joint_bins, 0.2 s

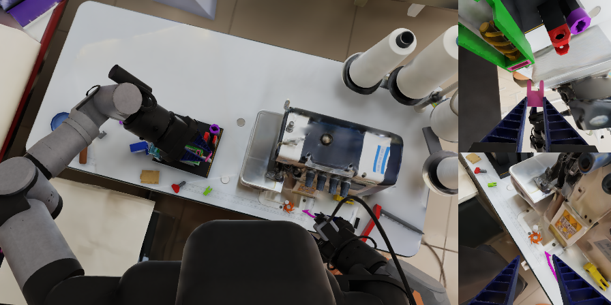R joints 41 -75 26 -138 7 14 -56, 153 -213 109, 51 47 -72, 68 -74 0, 49. L joints -57 50 -62 -74 120 69 24, 325 61 150, -28 -64 -71, 77 -60 24, 25. Camera 145 -1 1159, 18 0 -98, 0 -100 0

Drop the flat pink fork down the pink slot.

128 128 128 128 128 128 128 125 136 127 136 145 142 137 125 0
